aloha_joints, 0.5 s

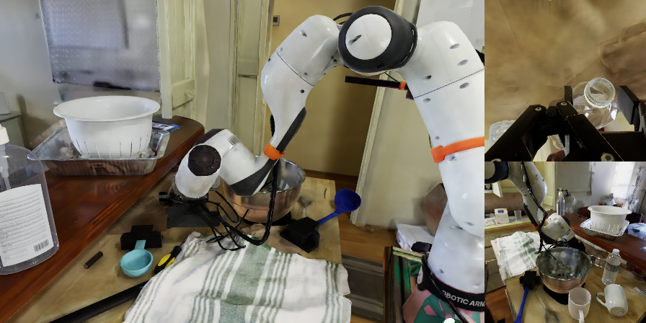R joints -16 34 16 -111 -96 147 132, 696 -65 28, 50 -46 -73, 76 64 12, 46. Camera 218 630 539, 34 -85 -39, -92 -39 5
[-0.285, 0.589, 0.282, -1.937, -1.681, 2.561, 2.299, 0.55]

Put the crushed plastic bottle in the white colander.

[-0.284, 0.610, 0.280, -1.922, -1.686, 2.563, 2.303, 0.55]
